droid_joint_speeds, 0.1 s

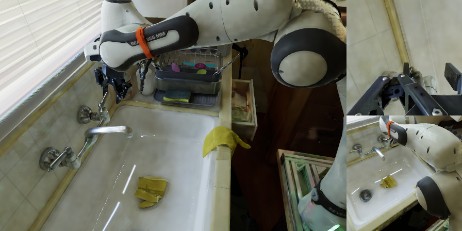R joints 0 32 -15 -81 13 127 -94, 763 -145 354, 26 -2 -97, -94 23 -26, 55. Camera 391 433 828, 18 -73 -66, -97 -24 0

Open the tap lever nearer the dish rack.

[0.05, -0.20, -0.02, -0.31, -0.02, 0.14, 0.25, 0.38]
